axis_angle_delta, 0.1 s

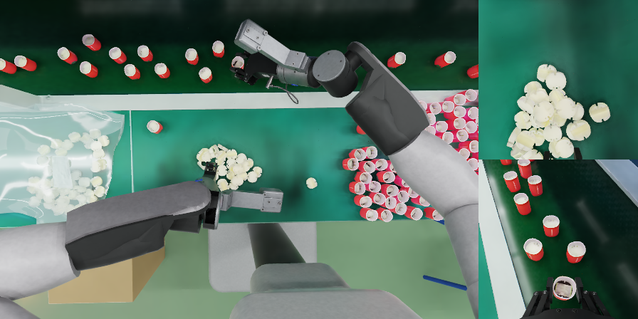R 514 107 50, 31 67 -67, 91 -42 0, 29. L 239 176 35, 14 -1 -99, -98 13 -14, 33. Camera 281 117 731, 0 -1 -100, -1 -100 1

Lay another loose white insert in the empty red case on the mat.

right position: 0.2 0.0 2.5; rotation: 0.63 -0.78 -0.03 0.5; gripper: 1.7
left position: -0.3 0.1 -0.9; rotation: -0.27 -0.93 0.24 1.1; gripper: 3.2
